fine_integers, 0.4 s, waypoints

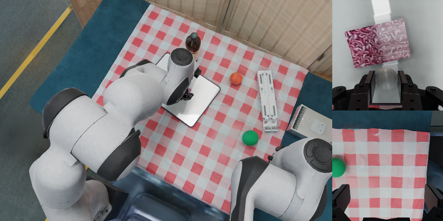R 326 -253 301, -1 -2 -100, -100 -2 1, 85. L 519 129 61, 0 0 -100, -18 -98 0, 26. Camera 116 -18 1188, 27 13 -95, 45 -89 0
32618,-25308,30056,22328,-21828,131,8495,51924,12939,6139,-31277,2855,47,2636

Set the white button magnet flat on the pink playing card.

32618,-25310,30056,22328,-21828,130,8495,54413,13372,6334,-31292,2853,77,3
